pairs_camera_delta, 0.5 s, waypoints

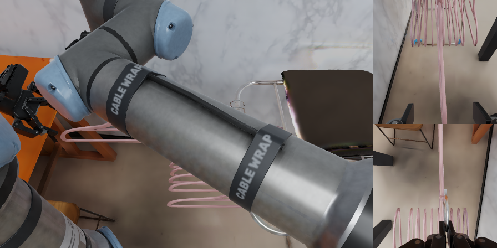R -130 -52 662, 0 55 84, -1 -84 55, 6. L -343 -7 736, 65 43 63, -2 84 -55, 73. Camera 761, 0 -54 -84

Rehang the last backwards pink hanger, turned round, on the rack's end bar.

R: position x=+0 y=+0 z=-1 rotation rx=+0.0 ry=-17.3 rz=-26.8 grip=-6 | L: position x=-74 y=-18 z=-27 rotation rx=+0.0 ry=+0.0 rz=+0.0 grip=+14
